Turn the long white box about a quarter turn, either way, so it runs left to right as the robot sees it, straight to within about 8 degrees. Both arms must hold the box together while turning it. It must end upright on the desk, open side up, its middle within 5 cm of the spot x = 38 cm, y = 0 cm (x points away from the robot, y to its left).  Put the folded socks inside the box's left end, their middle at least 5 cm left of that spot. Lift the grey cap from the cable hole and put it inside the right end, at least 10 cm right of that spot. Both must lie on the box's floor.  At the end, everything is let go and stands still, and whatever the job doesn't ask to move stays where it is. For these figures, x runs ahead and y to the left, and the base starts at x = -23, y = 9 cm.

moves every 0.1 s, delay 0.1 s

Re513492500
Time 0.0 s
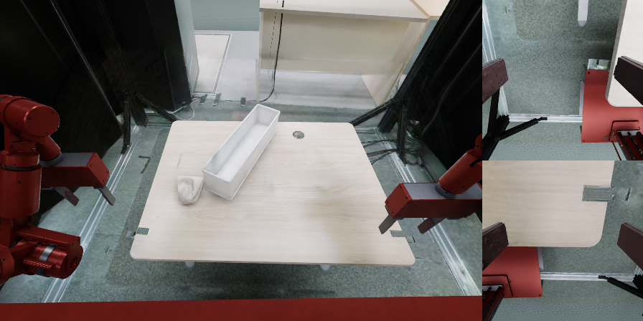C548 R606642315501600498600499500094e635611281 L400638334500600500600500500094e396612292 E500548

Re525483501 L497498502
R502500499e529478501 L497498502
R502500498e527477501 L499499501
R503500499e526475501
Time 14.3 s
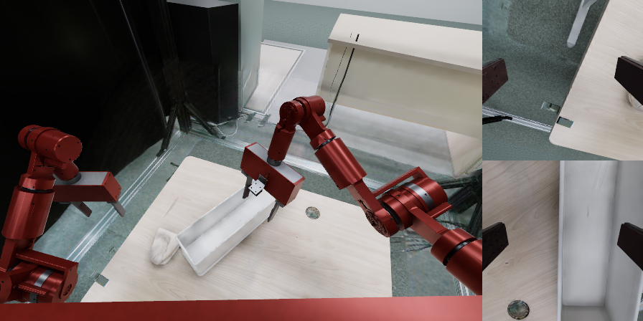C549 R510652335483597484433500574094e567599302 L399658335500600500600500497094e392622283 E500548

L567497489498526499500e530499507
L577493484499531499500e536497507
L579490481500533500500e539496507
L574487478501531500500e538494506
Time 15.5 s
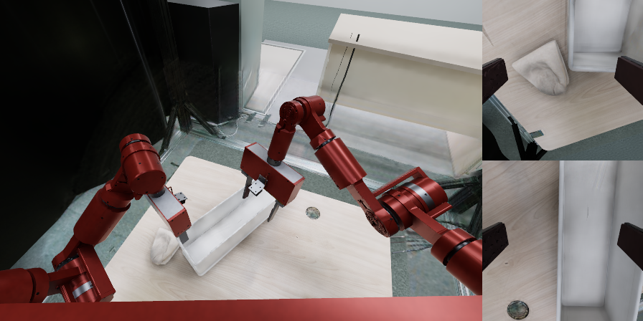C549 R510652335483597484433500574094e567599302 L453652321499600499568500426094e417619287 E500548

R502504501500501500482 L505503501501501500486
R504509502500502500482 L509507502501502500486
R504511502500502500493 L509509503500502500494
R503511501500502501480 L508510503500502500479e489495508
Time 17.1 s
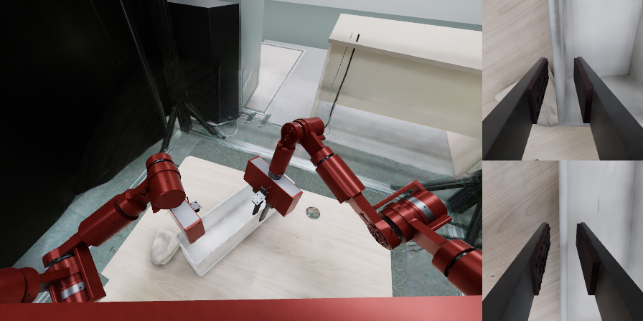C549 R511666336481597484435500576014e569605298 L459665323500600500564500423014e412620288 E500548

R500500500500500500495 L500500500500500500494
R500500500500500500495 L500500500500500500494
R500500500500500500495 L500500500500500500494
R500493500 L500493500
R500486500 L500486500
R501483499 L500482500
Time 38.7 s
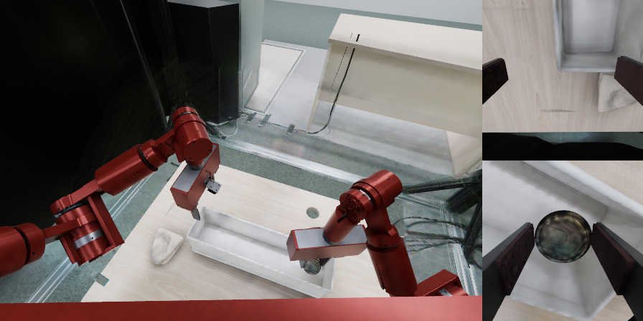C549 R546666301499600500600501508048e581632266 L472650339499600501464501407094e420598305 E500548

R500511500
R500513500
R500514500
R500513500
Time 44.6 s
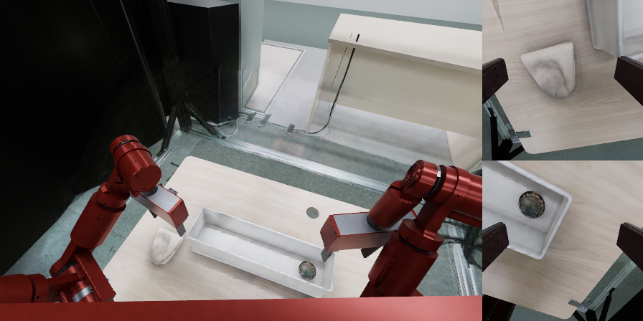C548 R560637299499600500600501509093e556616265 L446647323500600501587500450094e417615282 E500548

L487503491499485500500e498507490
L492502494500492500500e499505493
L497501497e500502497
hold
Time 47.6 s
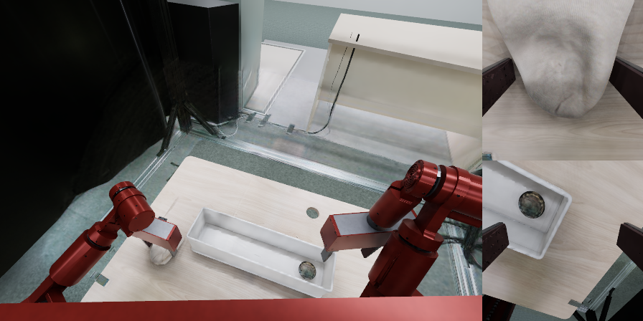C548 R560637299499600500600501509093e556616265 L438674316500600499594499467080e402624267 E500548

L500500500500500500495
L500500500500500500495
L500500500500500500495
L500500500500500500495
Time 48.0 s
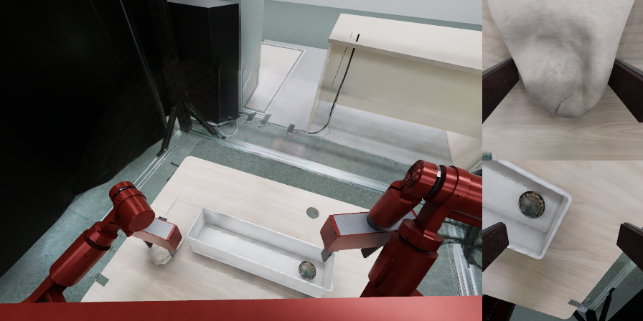C548 R560637299499600500600501509093e556616265 L438674316500600499594499467073e402624267 E500548

L500500500500500500495
L500500500500500500495
L500500500500500500495
L500500500500500500495
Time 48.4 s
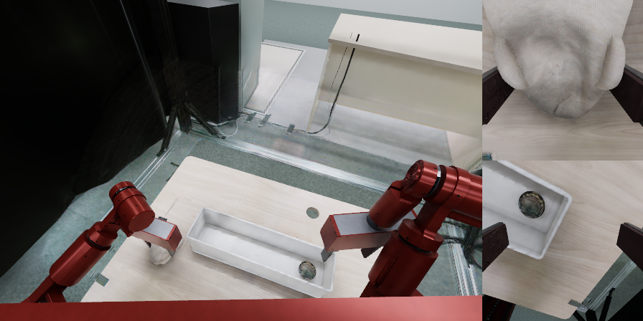C548 R560637299499600500600501509093e556616265 L438674316500600499594499467069e402625267 E500548

L500499500500500500495
L500500500500500500508
L500491500
L500482500
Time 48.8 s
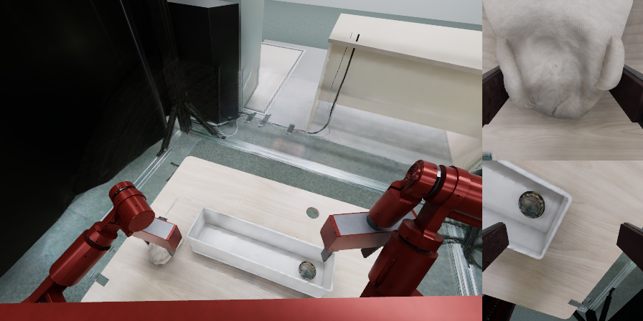C548 R560637299499600500600501509093e556616265 L437673315500600499594500467068e402624268 E500548

L500469505
L500459511
L500455518
L500455523
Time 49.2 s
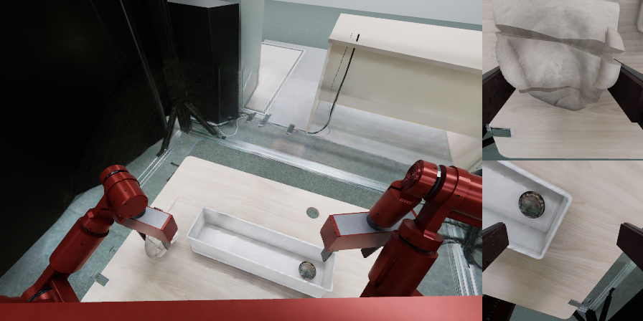C548 R560637299499600500600501509093e556616265 L436660318499600498594500467067e405621274 E500548

L500458523
L500461522
L501471516
L501480511e494484518
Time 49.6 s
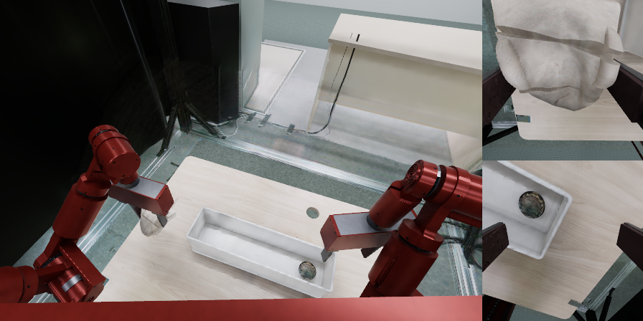C548 R560637299499600500600501509093e556616265 L436644327499600499594500467067e409612287 E500548

L500490505e491491511
L499496502
hold
hold
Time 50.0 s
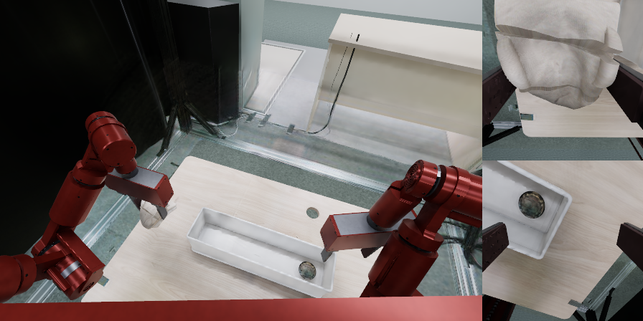C548 R560637299499600500600501509093e556616265 L437640329500600499594500467067e408608291 E500548

hold
hold
hold
hold
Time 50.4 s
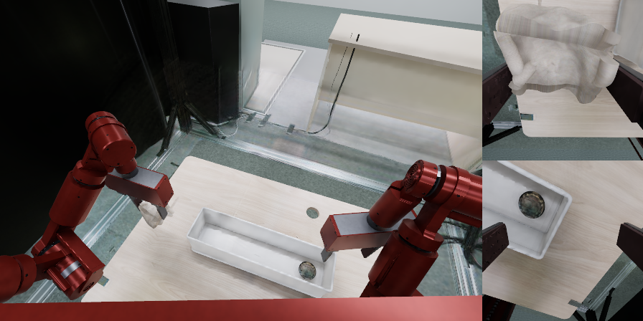C548 R560637299499600500600501509093e556616265 L437640329500600499594500467067e408608291 E500548

hold
hold
hold
hold
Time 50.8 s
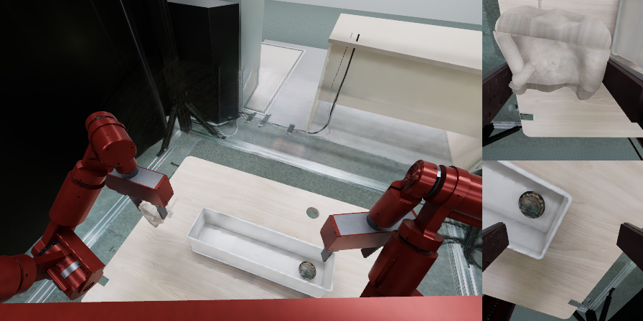C548 R560637299499600500600501509093e556616265 L437640329500600499594500467067e408608291 E500548

hold
hold
hold
hold
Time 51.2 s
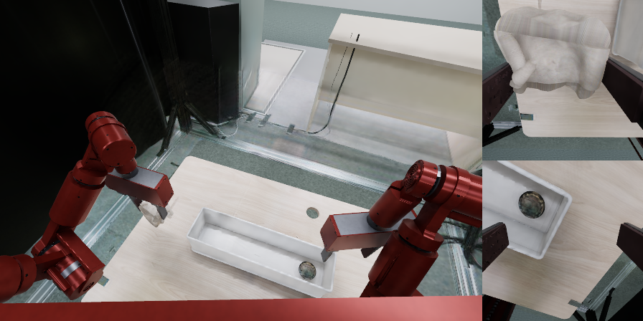C548 R560637299499600500600501509093e556616265 L437640329500600499594500467067e408608291 E500548

hold
hold
hold
hold
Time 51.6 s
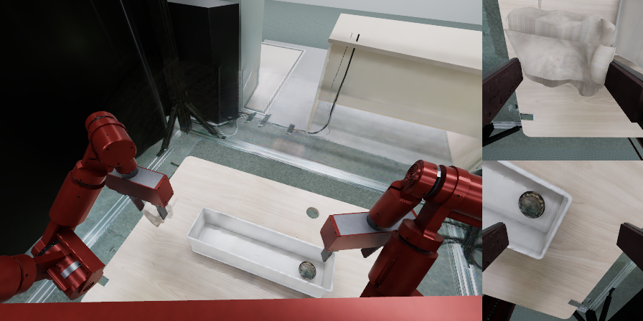C548 R560637299499600500600501509093e556616265 L437640329500600499594500467067e408608291 E500548

hold
hold
hold
hold
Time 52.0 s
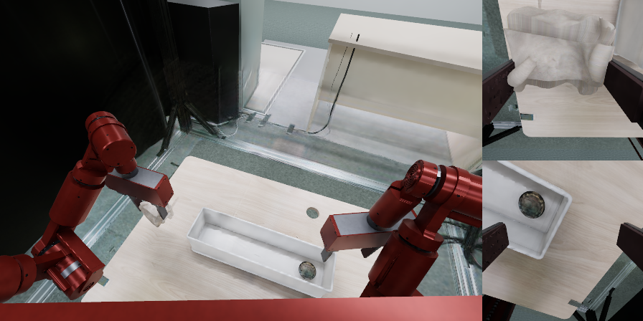C548 R560637299499600500600501509093e556616265 L437640329500600499594500467067e408608291 E500548

hold
hold
hold
hold
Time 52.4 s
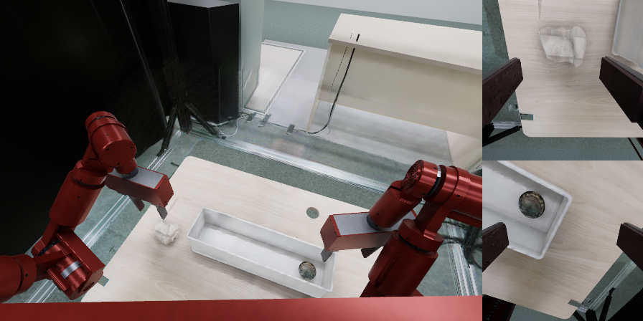C548 R560637299499600500600501509093e556616265 L437640329500600499594500467067e408608291 E500548

hold
hold
hold
L511501500500500499500e503499501
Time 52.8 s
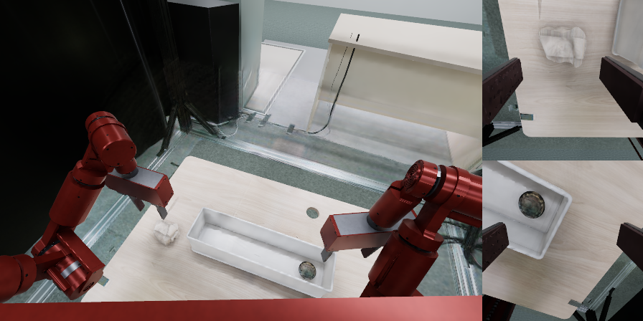C548 R560637299499600500600501509093e556616265 L437640329500600499594500467067e409608291 E500548

L541501499500501496500e513494505
L573501495499502493500e525489508
L592499486498501492500e533484510
L592498478497500492500e534482509
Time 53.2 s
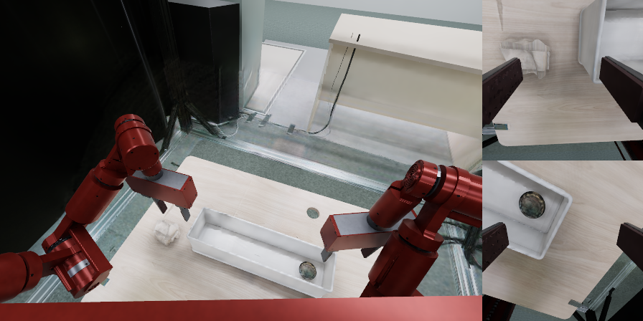C549 R560645299499600500600501508093e555623265 L458648328506600497594493465067e414613294 E500548

L576498475497500494500e529484507
L548498482498500496500e519488504
L518498493e508495501
L503499499
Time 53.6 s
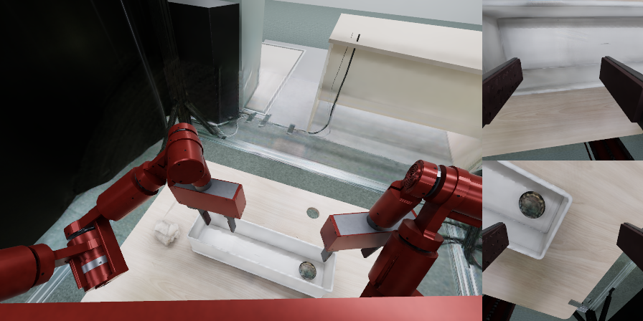C548 R560637299499600500600501509093e556616265 L485640319515599494593484467067e425600296 E500548

hold
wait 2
L498506500
L497512500500499501500
L496514500
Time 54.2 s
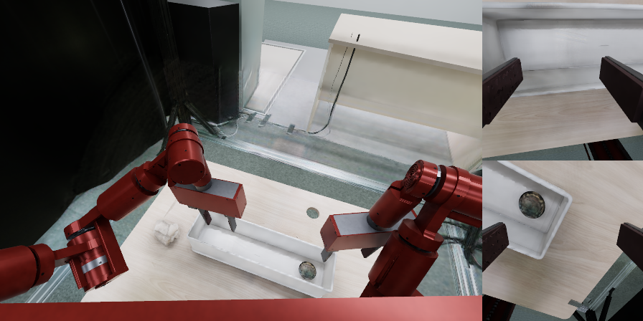C548 R560637299499600500600501509094e556616265 L485641320515599495593484467067e425600296 E500548

L498508500e492499503
L499508500e492498504
L499512501
L500514500
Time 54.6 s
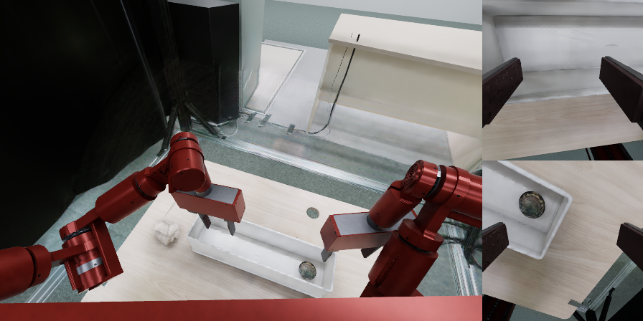C548 R560637299499600500600501509094e556616265 L485645320514599495593485468067e422601295 E500548

L500514500
L500514500
L499514500
L499511500
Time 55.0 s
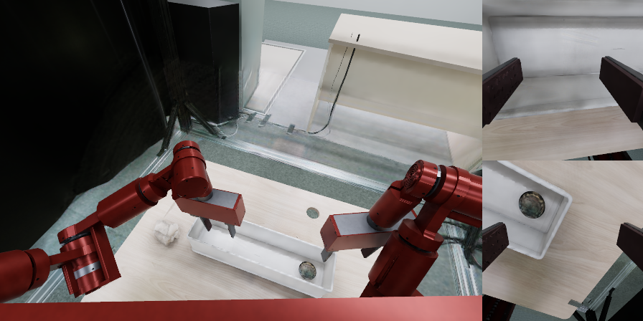C548 R560637299499600500600501509094e556616265 L485651320514599495594485468067e421603294 E500548

L500512499
L500514499
L500514500
L500514500
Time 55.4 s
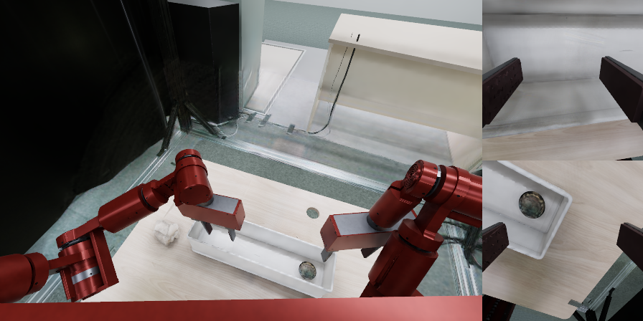C548 R560637299499600500600501509094e556616265 L485656320514599495594485468067e420605293 E500548

L500514500
L499514500
L499510500e503507492
L500511500e505507491
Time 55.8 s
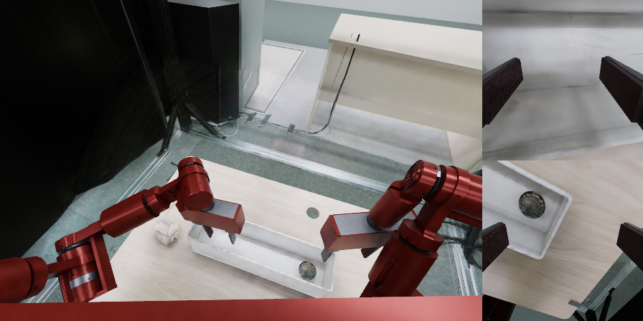C548 R560637299499600500600501509094e556616265 L484662320514599495594485468067e419607291 E500548

L501513499
L500514499
L500513500
L500511500
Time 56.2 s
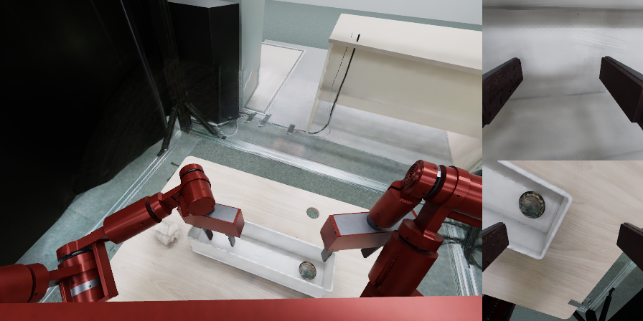C548 R560637299499600500600501509094e556616265 L484668320514599495594485468067e419610288 E500548

L500506500499500500517
L500502500499500500517
L500500500500500500506e502502497
hold
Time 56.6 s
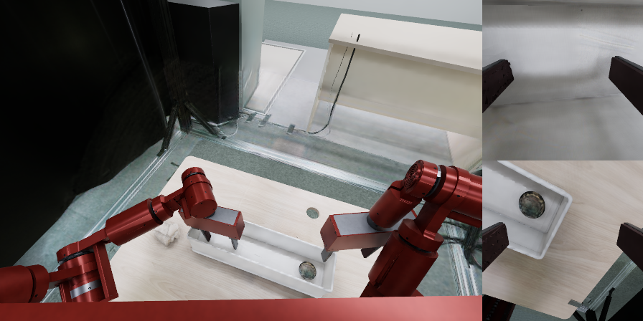C548 R560637299499600500600501509094e556616265 L484670320514599494594485468084e419610288 E500548

hold
hold
L500489500
L500479500
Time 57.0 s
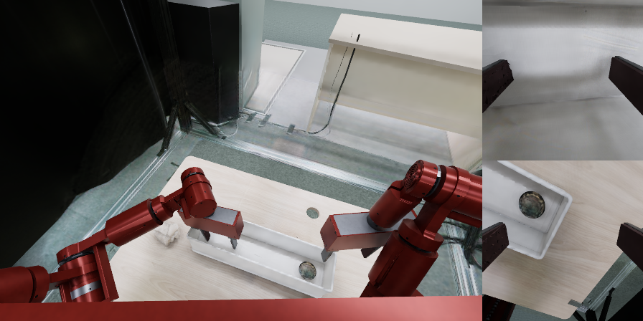C548 R560637299499600500600501509094e556616265 L484670320513599494594485468084e420610288 E500548

L500465500
L500453500
L494450504
L487451509
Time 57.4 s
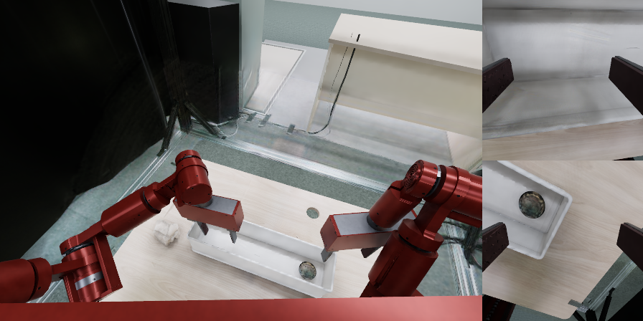C548 R560637299499600500600501509094e556616265 L483654320513599494594485468084e421606291 E500548

L477459515
L470466518e478481521
L475477514e477483519
L483484510
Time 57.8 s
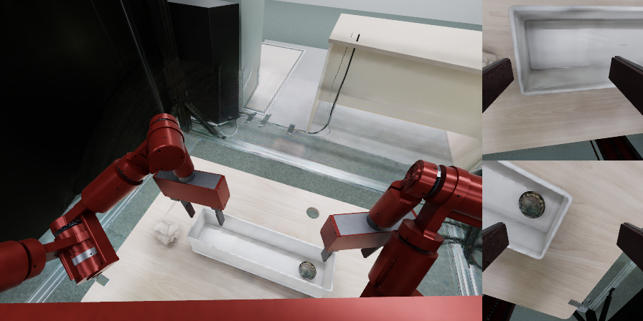C548 R560637299499600500600501509094e556616265 L474638325514599494593485468084e418599298 E500548

L492492505
L498498502
hold
hold
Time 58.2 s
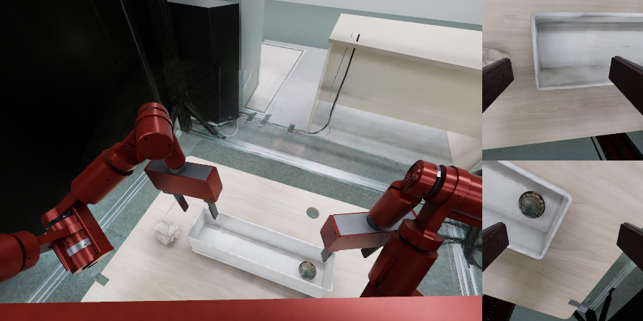C548 R560637299499600500600501509094e556616265 L471635327514599494594485468084e414597300 E500548

L492506502501500501500e496506496
L470521506502500503500e487519487
L445536507503500506500e476532476
L430543503503499509500e471537469
L431539498502499510500e473532468
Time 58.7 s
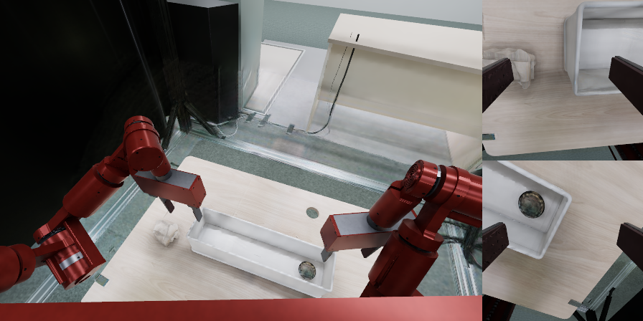C548 R560637299499600500600501509094e556616265 L455645329508600498594492467084e408605295 E500548

L452526495501499507500e482521477
L480510497e492509490
L496502499
hold
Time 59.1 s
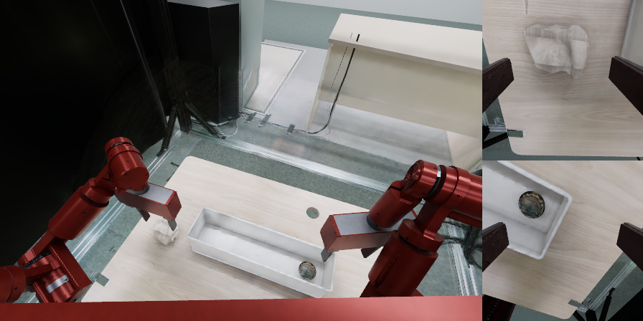C548 R560637299499600500600501509094e556616265 L439654328499600499595500468084e401613287 E500548

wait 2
L499506500500499500506
L498512500500497500506
L497514501500497500500
L498511501500497500500
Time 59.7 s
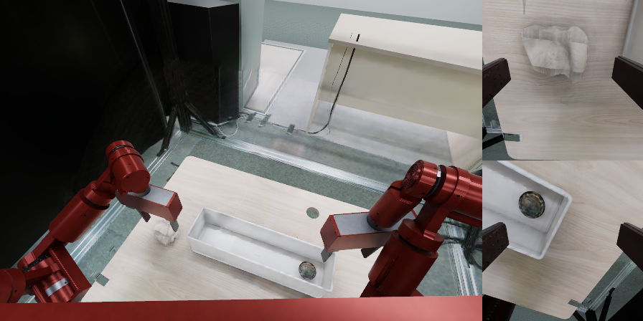C548 R560637299499600500600501509094e556616265 L439657328500600499595500469089e401614285 E500548

L498511500
L498513500500498500500
L498515500
L499514500500498500500
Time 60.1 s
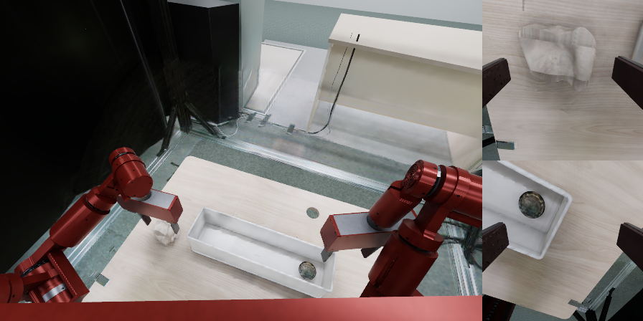C548 R560637299499600500600501509094e556616265 L438662328500600499596500473089e400615283 E500548

L499513500
L499513500
L499514500
L500510500
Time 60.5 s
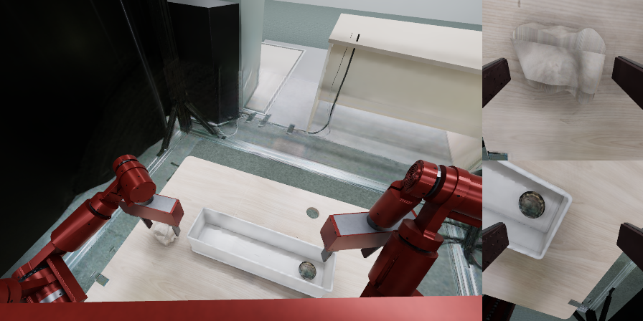C548 R560637299499600500600501509094e556616265 L438668329500600500597500475089e399617281 E500548

L500510500
L500513500
L500512499
L499505500500500500495
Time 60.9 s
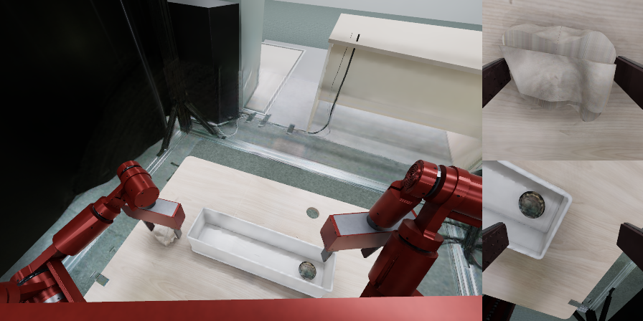C548 R560637299499600500600501509094e556616265 L438672329500600499597500475089e398618279 E500548

L499501500500500500495
L500500500500500501493
L500500500500500501493
L500500500500500500493
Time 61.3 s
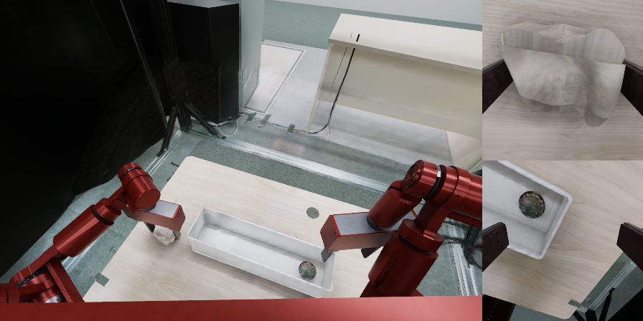C548 R560637299499600500600501509094e556616265 L437674328500600499597500474082e398618279 E500548

L500500500500500500493
L500500500500500500493
L500500500500500500493
L500500500500500500493
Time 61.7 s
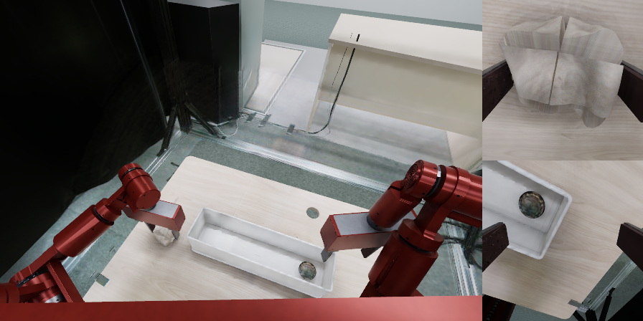C548 R560637299499600500600501509094e556616265 L437674328499600499597500474075e398618279 E500548

L500499500500500500493
L500500500500500500493
L500500500500500500495
L500500500500500500495
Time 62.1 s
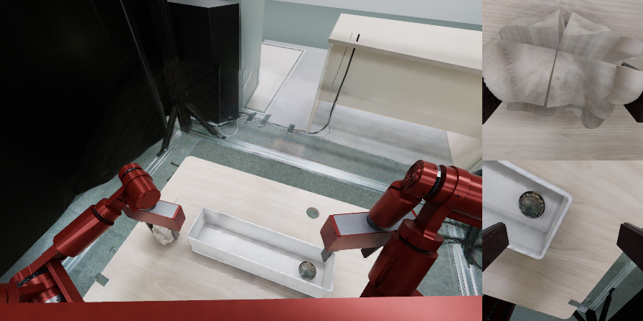C548 R560637299499600500600501509094e556616265 L437674328499600499597500474072e398618279 E500548

L500492500500500500507
L500483500
L500472500
L500462500
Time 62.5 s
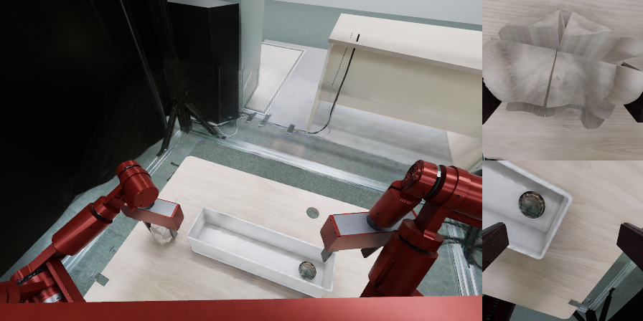C548 R560637299499600500600501509094e556616265 L437669328499600499597501474072e399617281 E500548

L501457500
L501454501
L501457501
L501461501
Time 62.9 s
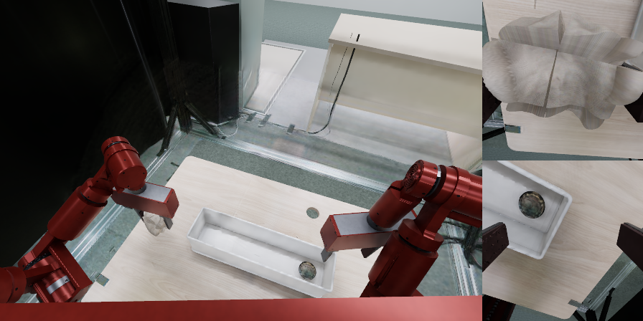C548 R560637299499600500600501509094e556616265 L437651328499600499597501474072e402612287 E500548

L501472501
L501481500
L500490500
L500497500e495497503
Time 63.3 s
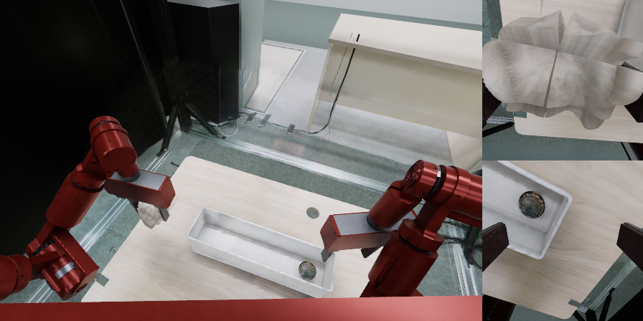C548 R560637299499600500600501509094e556616265 L437641328499600499597501474072e405608291 E500548

Le494498502
hold
hold
hold
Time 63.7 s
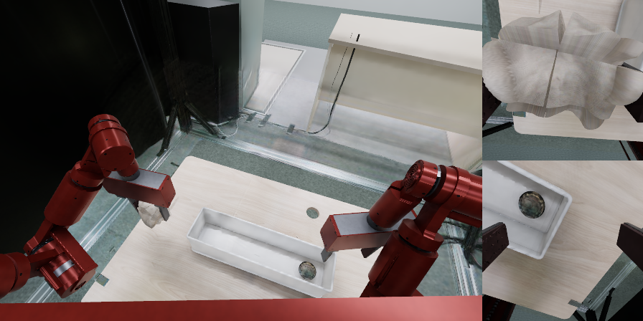C548 R560637299499600500600501509094e556616265 L437640328499600499597500474072e405607292 E500548

L515500501500501498500e504498502
L552501499499503494500e518491508
L589501492498505491500e533484512
L604499484497506491500e541479513
L593497479497505492500e539478511
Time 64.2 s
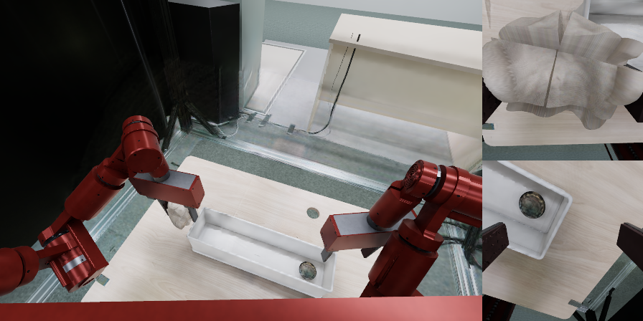C549 R560645299499600500600501508094e555623265 L463648327508600497595491469073e412611297 E500548

L560497483498502495500e525485506
L523498492e510493502
L504499498
hold
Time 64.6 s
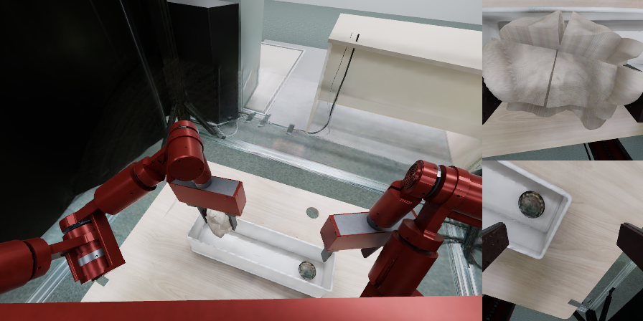C548 R560637299499600500600501509094e556616265 L485640321515599494593484467073e423598298 E500548

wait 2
L499506500
L498512500
L498514500
L499508500
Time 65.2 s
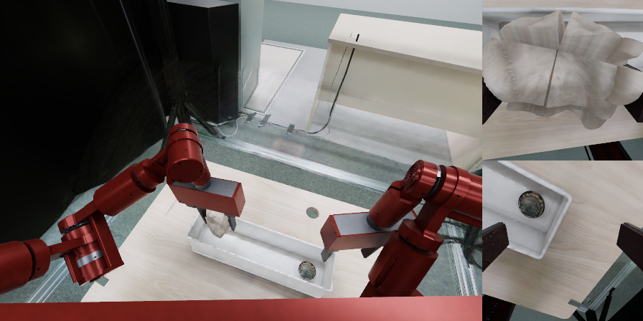C548 R560637299499600500600501509094e556616265 L484642321515599495593484468073e422599298 E500548

L500508500
L500512500
L499515500
L500515500
